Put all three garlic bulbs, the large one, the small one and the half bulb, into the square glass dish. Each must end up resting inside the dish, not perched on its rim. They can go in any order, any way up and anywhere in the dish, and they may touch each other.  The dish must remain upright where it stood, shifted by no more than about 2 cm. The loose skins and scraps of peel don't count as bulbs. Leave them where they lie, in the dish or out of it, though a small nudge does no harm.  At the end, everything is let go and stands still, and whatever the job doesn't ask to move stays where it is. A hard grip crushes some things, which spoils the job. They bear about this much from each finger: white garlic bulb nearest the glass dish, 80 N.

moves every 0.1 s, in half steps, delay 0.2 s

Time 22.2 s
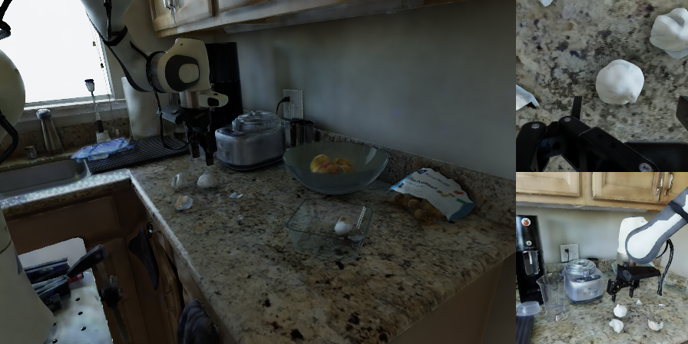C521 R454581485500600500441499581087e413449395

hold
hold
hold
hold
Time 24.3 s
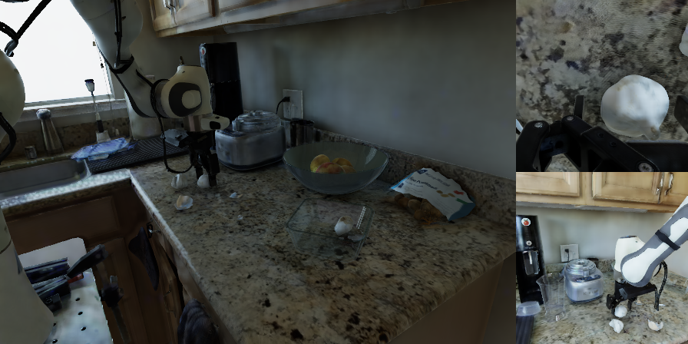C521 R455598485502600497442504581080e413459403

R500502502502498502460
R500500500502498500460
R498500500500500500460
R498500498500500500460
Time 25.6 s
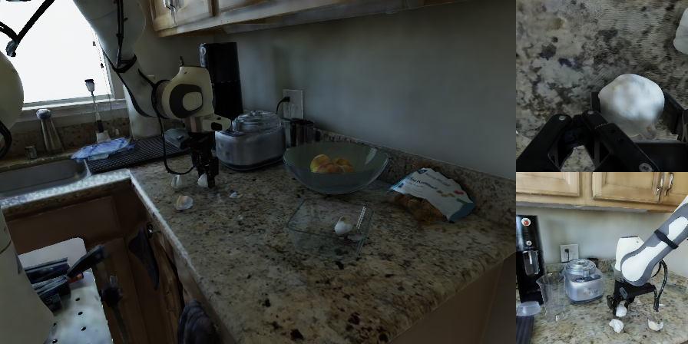C521 R455598487500600500442500581058e415459402

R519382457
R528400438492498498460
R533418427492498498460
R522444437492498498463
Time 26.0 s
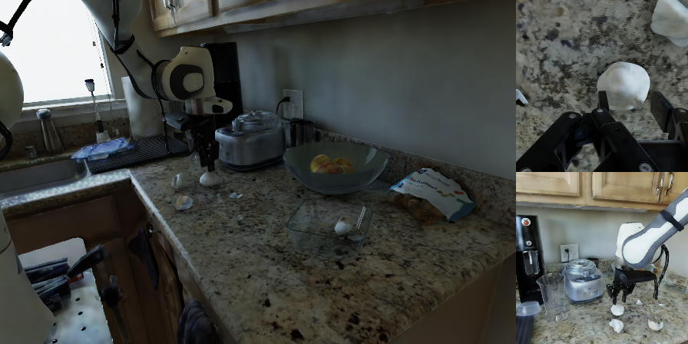C521 R457584488499600503442497582041e415452398

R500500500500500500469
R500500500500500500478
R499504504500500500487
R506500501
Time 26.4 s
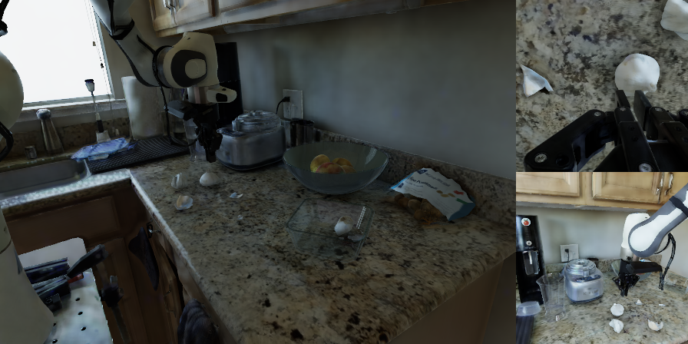C521 R460578484499600504442497582008e415447393

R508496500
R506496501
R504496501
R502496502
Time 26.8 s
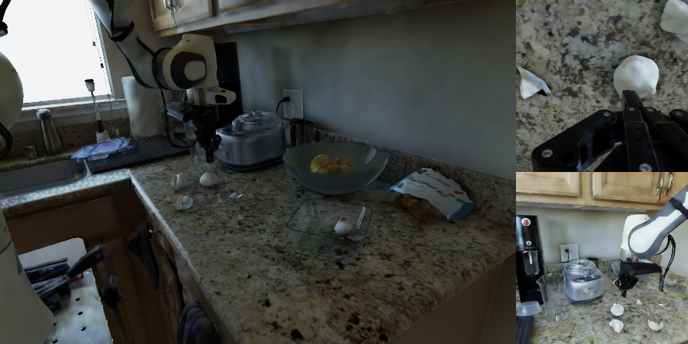C521 R460579484499600504442497582000e415448393

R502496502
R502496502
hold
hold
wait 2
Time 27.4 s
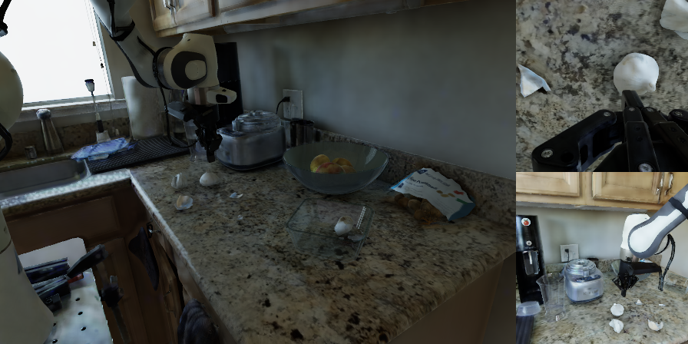C521 R460578485499600504442496582000e416448393

hold
R491504504496502499540
R486508511494502499540
R483510515494504499540
R487512514492504498540
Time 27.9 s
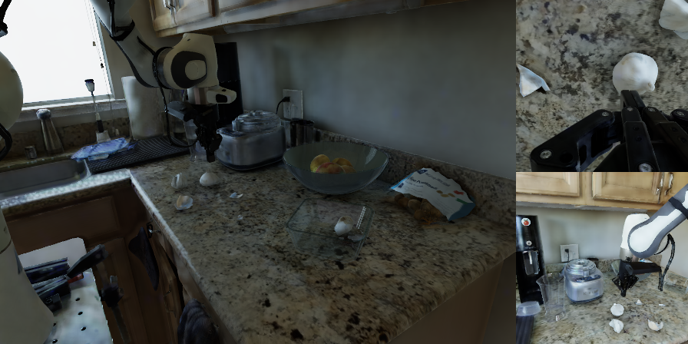C521 R460578485499600504442496582007e416448394

R489514512493504497540
R489514512493504497540
R489514512493504495540
R488512512491504494540
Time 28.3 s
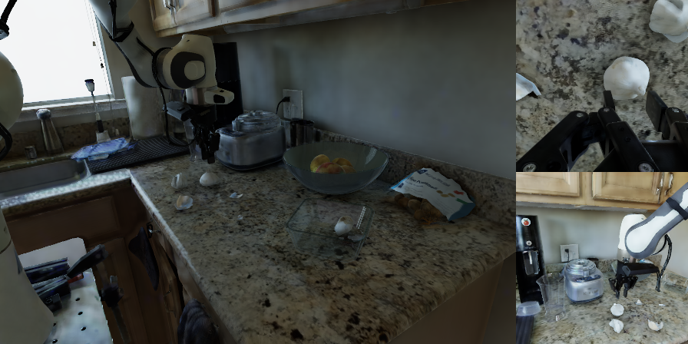C521 R458579487498600503443496582041e415449395

R490512510491502494534
R495508507493502495525
R502506502495502495517
R504504499495502495508
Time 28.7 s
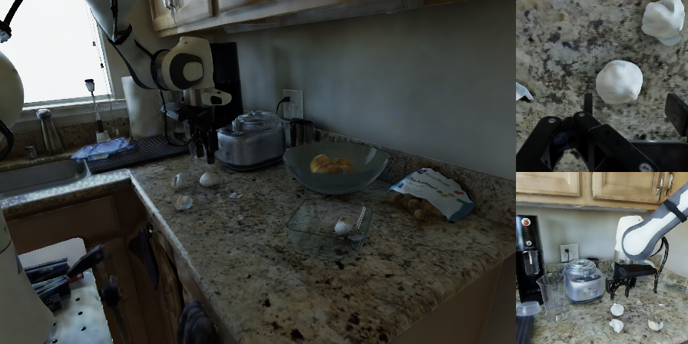C521 R455580489498600501444498583074e415451396

R505504497495502495500
R505504497495502495500
R505504497494502497500
R502502498
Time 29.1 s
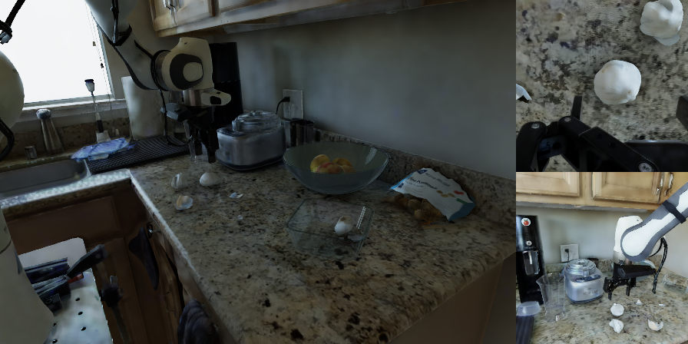C521 R455580489499600501444499583087e414451397

hold
hold
hold
hold
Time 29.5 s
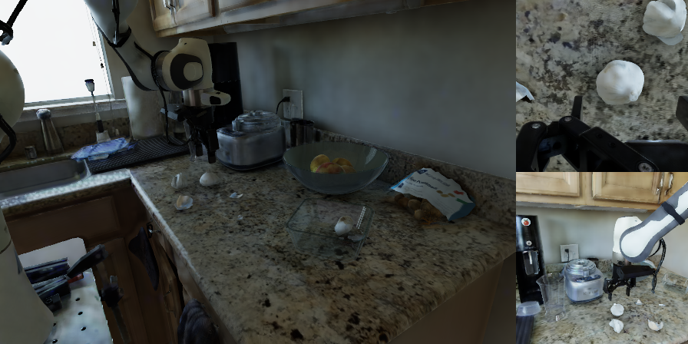C521 R456581489500600499445501583087e414452398

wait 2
R500526500
R502550500
R502552502
R500558508
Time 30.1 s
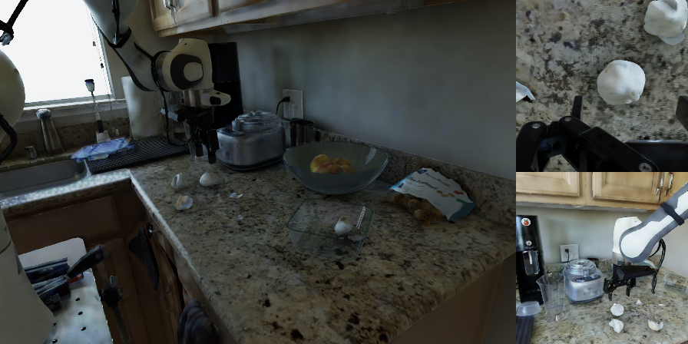C521 R456583488500600497445502583087e414453399

R500556512506500499500
R499552516508500502500
R497544516508500502500
R497536516507502503500
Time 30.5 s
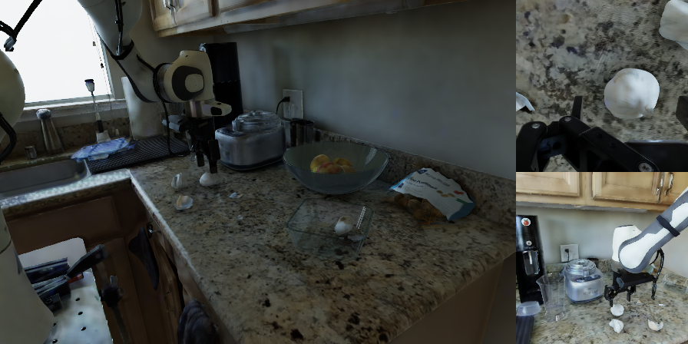C521 R456590487502600495444505583087e414456401

R497530516509502504500
R497526516509502506500
R497524516509502506500
R497520516509502506500
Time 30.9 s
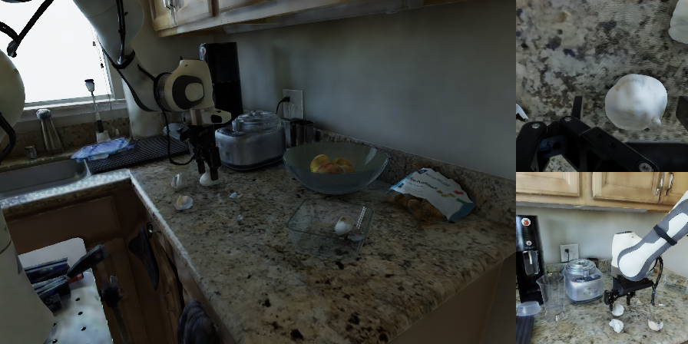C521 R456595487503600495444506582087e414459403

R497520516509502506500
R495518515509502506500
R495516515509502506500
R495512515509502506500
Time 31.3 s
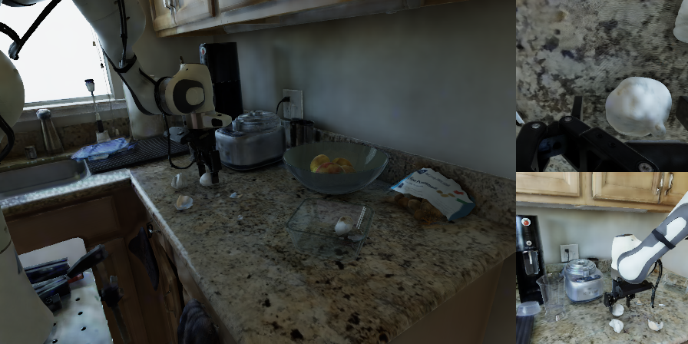C521 R457597487503600495444506583087e414461404

R495508515509502506500
R495506515509502506500
R495506515509502506460
R498506512507500505460
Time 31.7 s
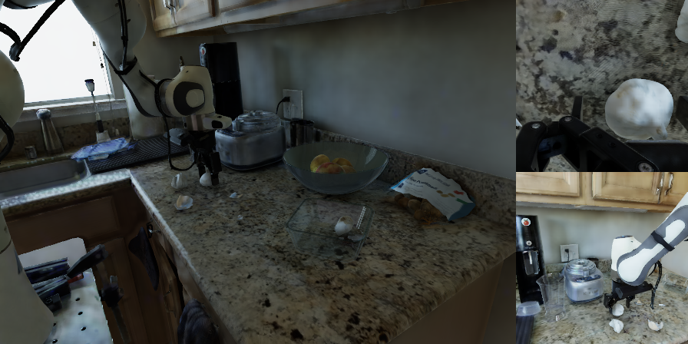C521 R456598487503600495444505583087e414462405

R499504506506498503460
R500502502504498503460
R498500500502498500460
R498500498500498500460
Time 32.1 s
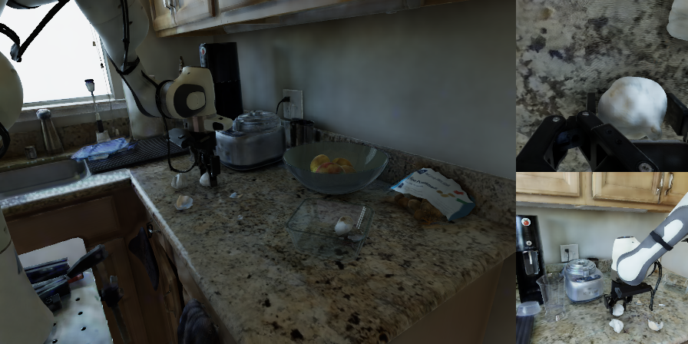C521 R456599489500600499445501584059e416462405

R496500497500498500460
R496500497500500500460
hold
hold
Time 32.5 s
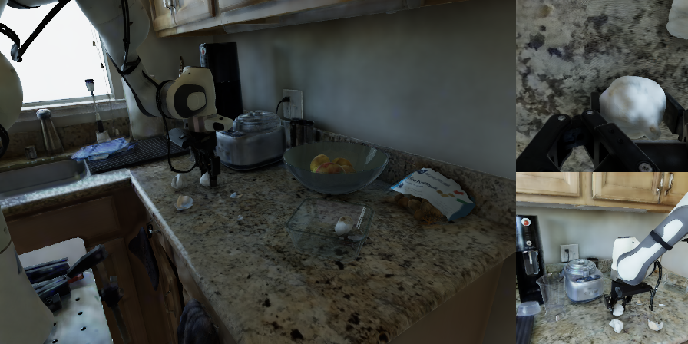C521 R456599489500600499444501583059e416462405

R499500496
R499500496
R499500496
R499500496
R499500496
R499500496
R499500496
R499500496
R499500496
R499500496
R499500496
R499500496
R499500496
R499500496
hold
R498478498
R498456498
R500422498
R502390500
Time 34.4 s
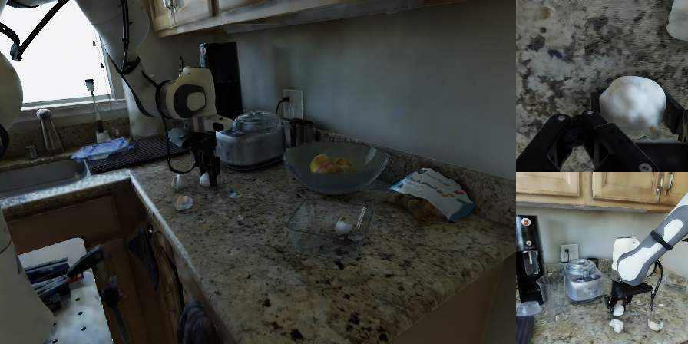C521 R456599489500600499445500583059e416461404

R514378489
R523380476
R536396460
R542414451495498495490
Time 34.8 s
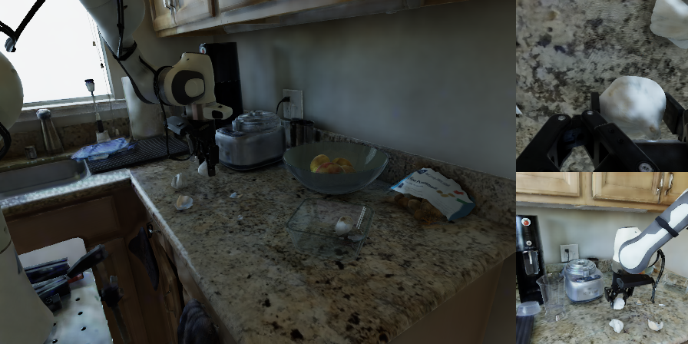C521 R456588489499600501445498584059e415455400

R534440462495498495490
R521460476494496497490
R512474488496494497490
R511480496496494497490
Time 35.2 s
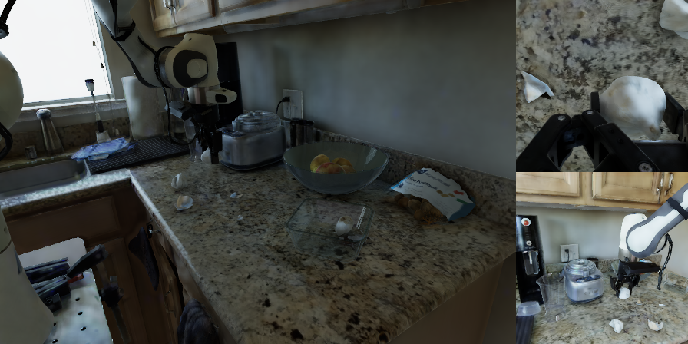C521 R460578484499600501446499584059e416448394

R512482500497494495490
R514480503497494495490
R511480504
R509484504
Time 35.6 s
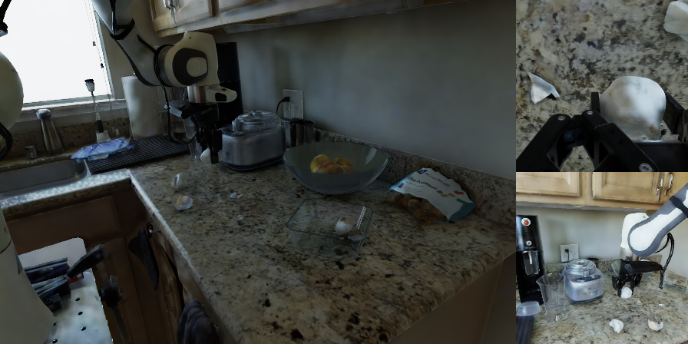C521 R460577482499600499445500584059e416447393

R507490505
R503498505
R501502504
R499506504
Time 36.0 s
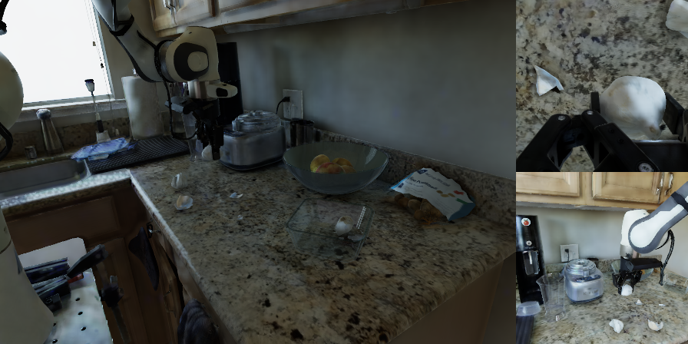C521 R462575482500600499444501583059e416446392

R501506504
R501506504
R504506503
R504506503
R502506502
R502504502
R500502502
R500500502
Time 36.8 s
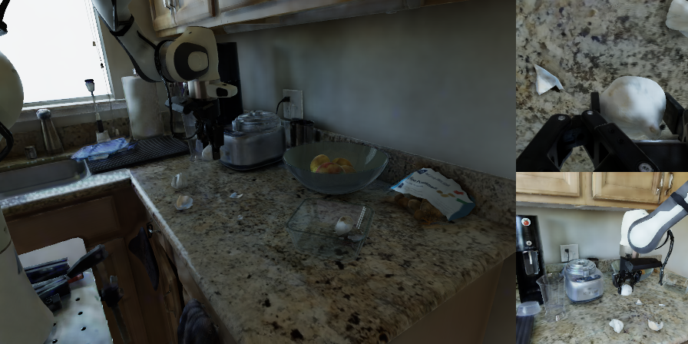C521 R462575482500600499444501583059e416447393

hold
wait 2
R516500479502498500490
R535498456502494500490
R549498436502490498490
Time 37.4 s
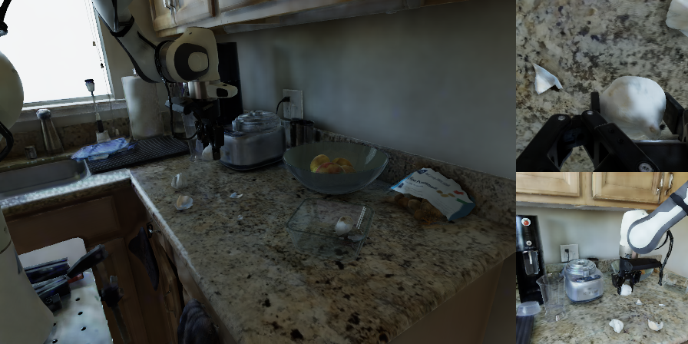C521 R462575483501600499444502583059e416447393

R556496421502488498490
R555490415504486499490
R552486412506486499490
R550482412506484499490
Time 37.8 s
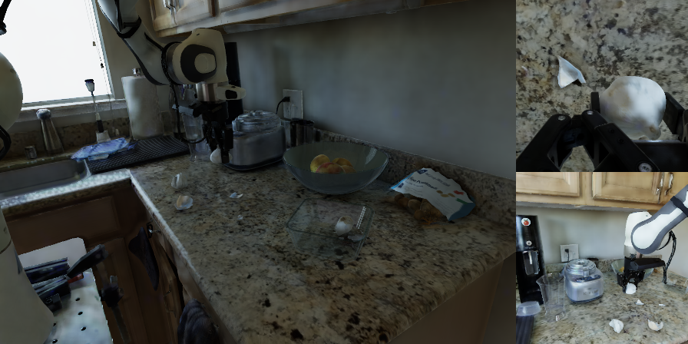C521 R470576476502600497442504581059e417446392

R548482411506484499490
R545482413506484499490
R545484413506484499490
R545484415507484497490
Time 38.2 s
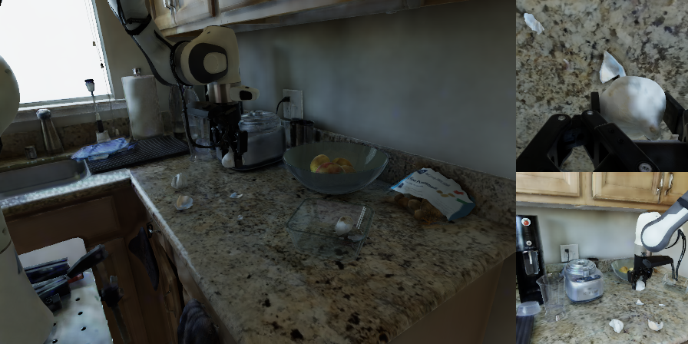C521 R479576465503600497438504578059e421443387

R547484415507482497490
R545484415507482497490
R545484415507482497490
R545484415509484498490
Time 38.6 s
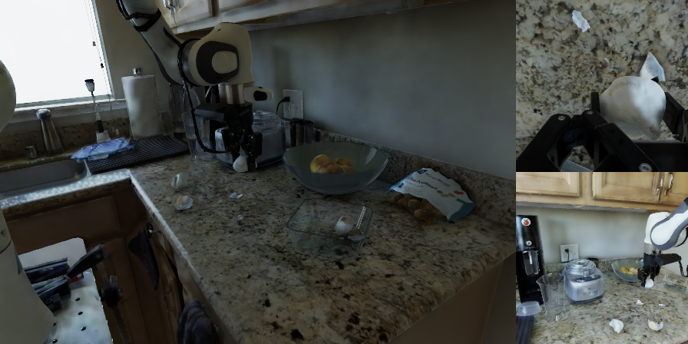C521 R488575453503600497433504575059e424440383

R545484417509484498490
R547484417507484497490
R546484419507484497490
R546486419507484497490
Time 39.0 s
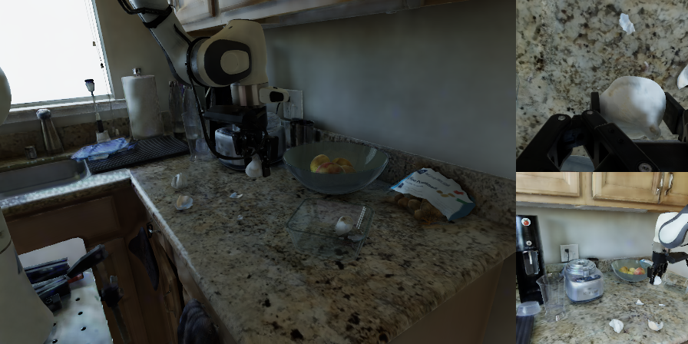C521 R497575442504600498429504570059e427438378

R546486421507482497490
R546486421507482495490
R546486421507484495490
R546486421509484496490
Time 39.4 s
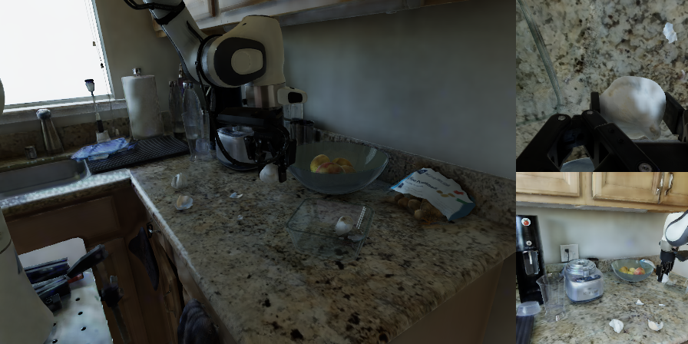C521 R506574431505600498425505566059e430437375

R543486423509484496490
R545486423509484498490
R545486425509484498490
R545486427509486496490
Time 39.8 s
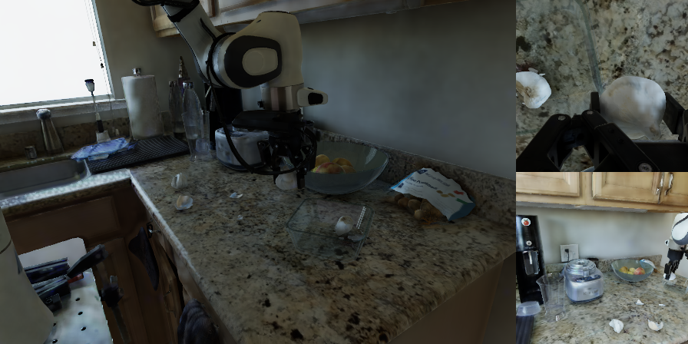C521 R515574419506600499421505561059e433436371

R544486429509486496490
R544490431509486496490
R544492431509486496490
R543510437511486496490
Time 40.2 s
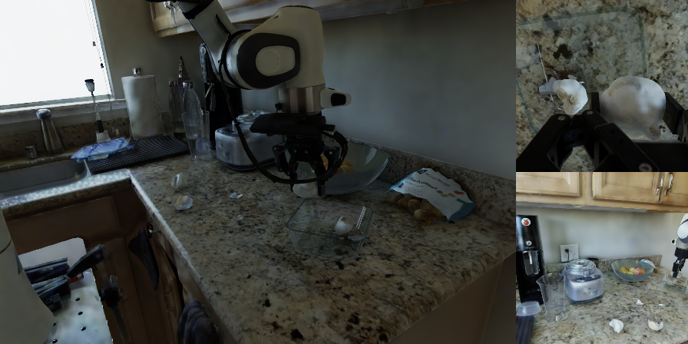C521 R524573407507600499417506556059e436436368

R542526441509486496490
R530554459509488496490
R519574475507488495490
R510566492507492495490
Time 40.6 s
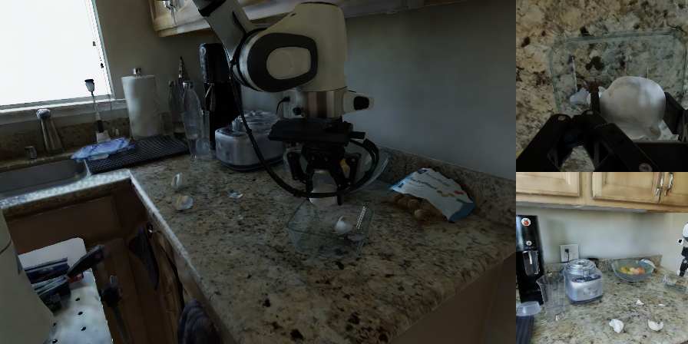C521 R530574396507600501414506551059e440437366

R506564501505494495490
R507556505505496495490
R507550505507498495490
R509540504507498497490
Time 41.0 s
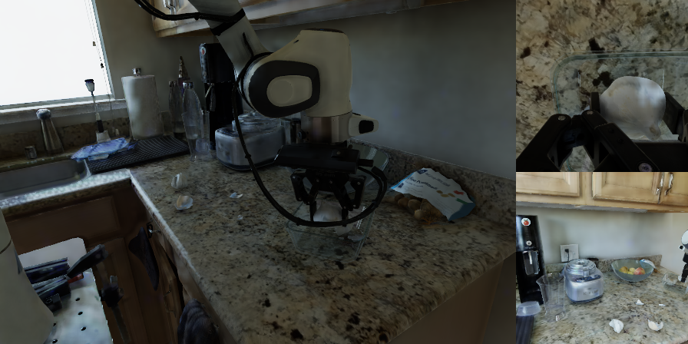C521 R531585393507600502413506548059e445441368

R512534502507498497490
R512528502507498495490
R511524504507498495490
R509522504505498495490
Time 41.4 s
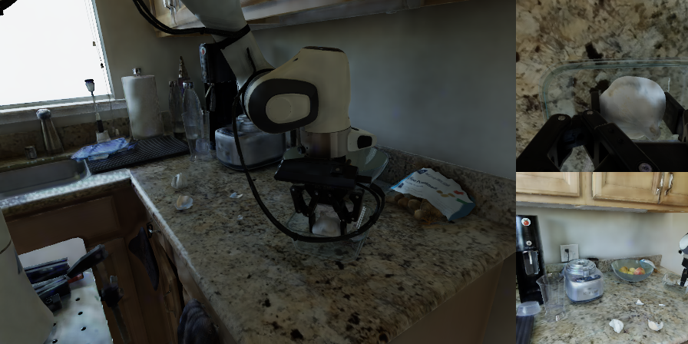C521 R531590393507600502412505548059e448444370

R509520504505498495490
R509518504507500495490
R507516503507500495490
R508512502507500495490
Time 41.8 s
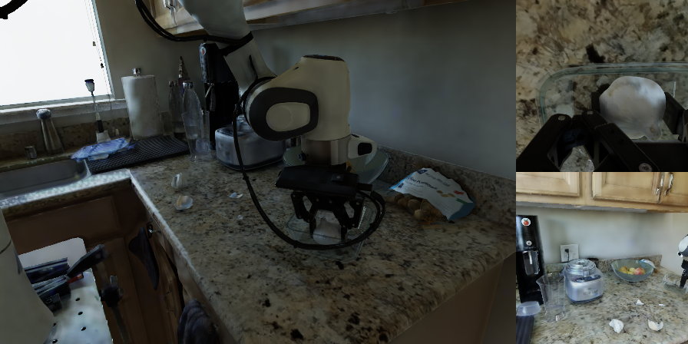C521 R531593393507600502412505548059e450445371

R508508502505498495490
R507504503505498495490
R507502505507498495490
R507502505507498495514
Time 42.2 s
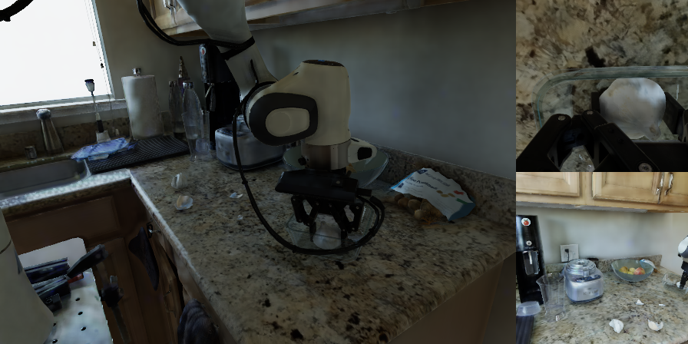C521 R531595393507600502412505548059e451446371

R507502503507500495512
R506502501505500497512
R502502498502500498507
hold
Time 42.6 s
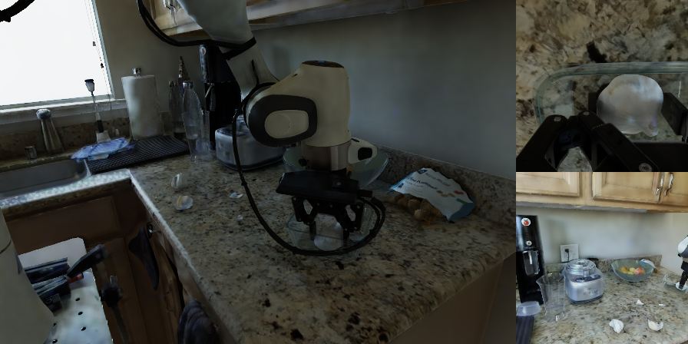C521 R532595394509600504412506548068e451447371

hold
R496502499
hold
hold
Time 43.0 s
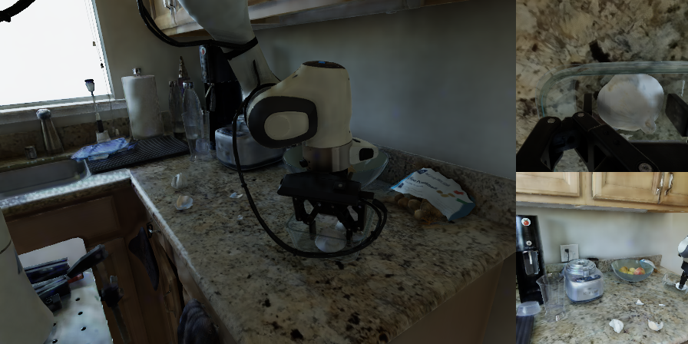C521 R532595394509599505412506548071e452447370

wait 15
R496462499
R493426497
R482396501500500502516
R466376508499502504516
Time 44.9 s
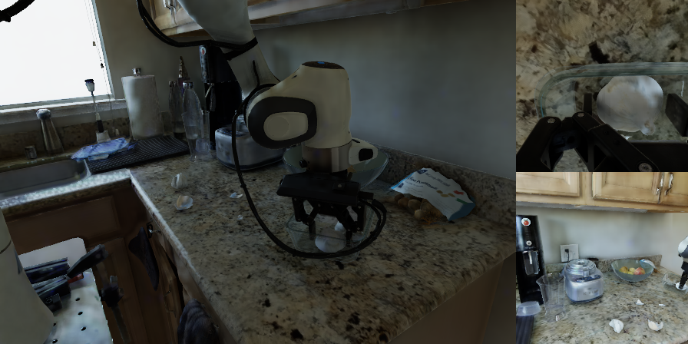C521 R533594393510599505412506548071e451446370

R444390524499504506514
R428412535497506506505
R416446545497506507500
R413470550495506507500
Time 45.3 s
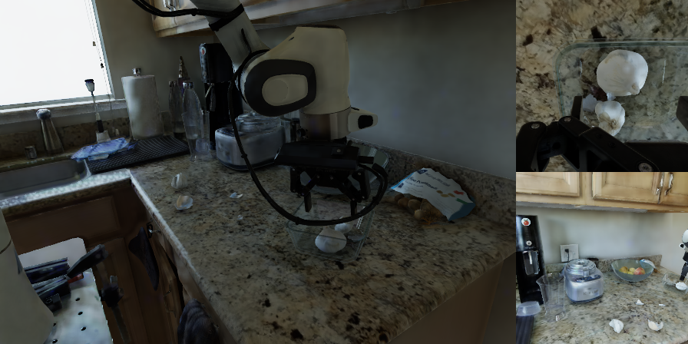C521 R531579396511599506412507548087e443438366

R414488553495508507500
R421496552493508505500
R425500553493508505500
R427500553493508503500
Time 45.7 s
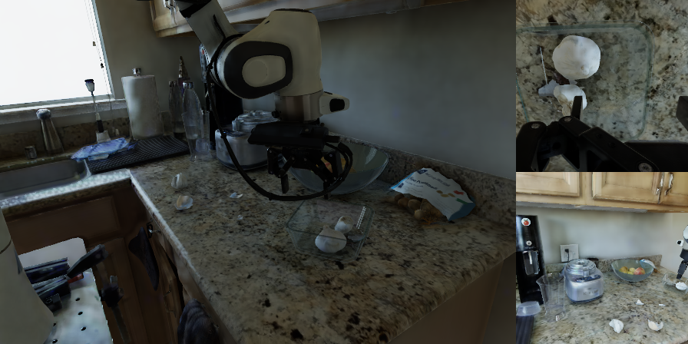C521 R520575405509599506413505549087e435434364

R429498553495508503500
R430498556495508503500
R430498558496508501500
R430498558496508501500
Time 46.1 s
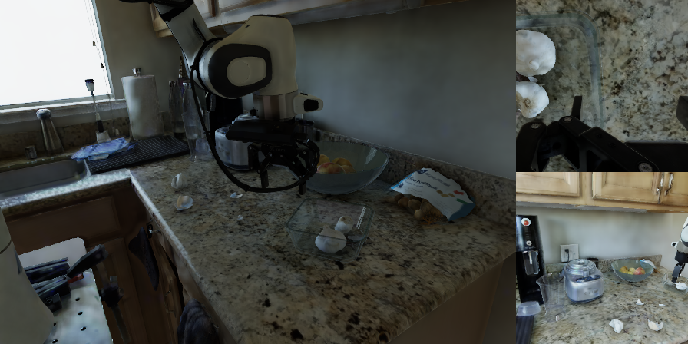C521 R508576416507600504414503552087e431433366

R429498560496508501500
R431498560496508501500
R431498560496508501500
R431500560496508501500
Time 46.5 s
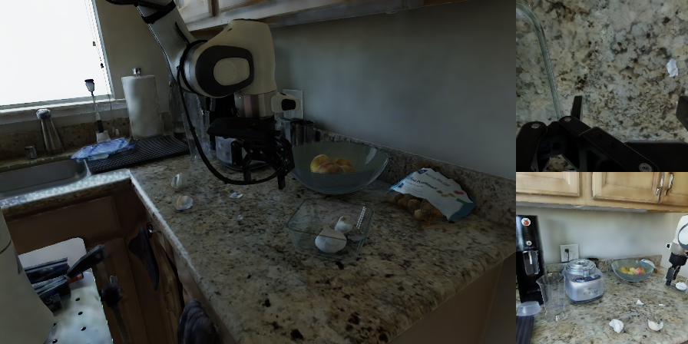C521 R499576424506600504416503554087e428433368

R433500560496508501500
R435500561496508501500
R437502561494508501500
R439502564494508501500
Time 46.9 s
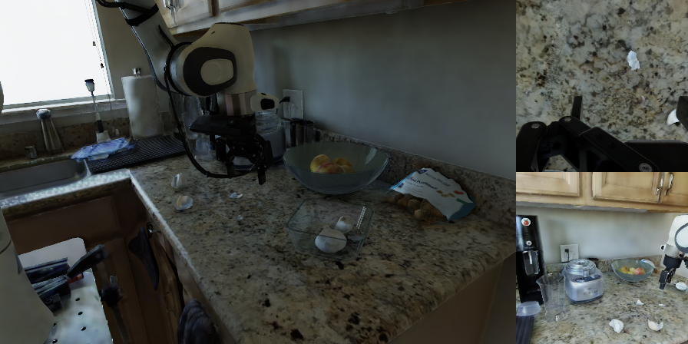C521 R488577434505600504417502556087e425433370

R440504566494508501500
R440506566494508501500
R440510566492508500500
R442512568492508500500
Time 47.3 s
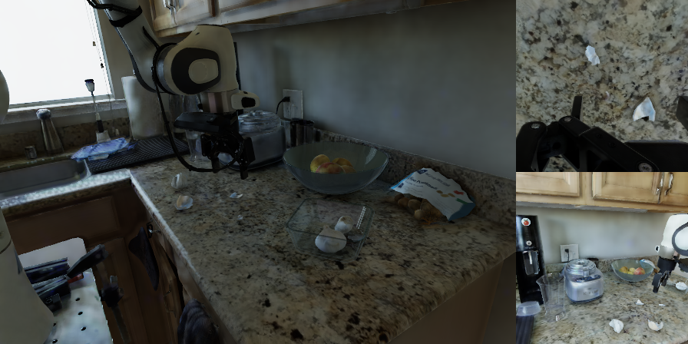C521 R476576445504600505419500558087e422433373

R442514568489506502500
R442516570489506502500
R444516571490508500500
R444516571490508500500
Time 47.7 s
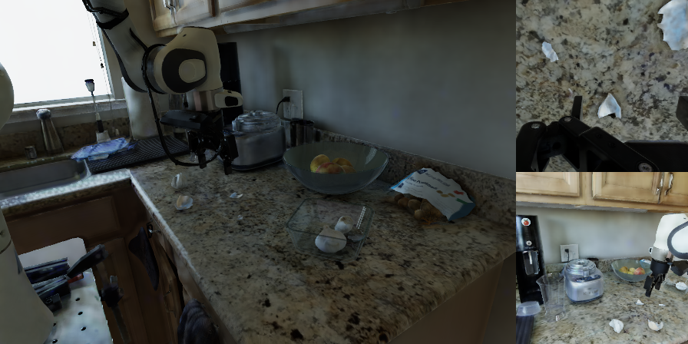C521 R467577453503600505420500560087e420434375

R444516571490508500500
R442516570492508500500
R444516571492508500500
R442518570490508500500
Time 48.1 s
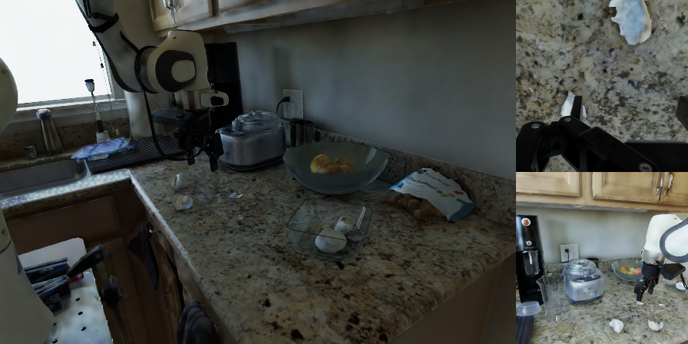C521 R456577464501600504421499562087e417437380

R442518570490508500500
R442518570490508498500
R461516552490506498500
R466516548490506498500
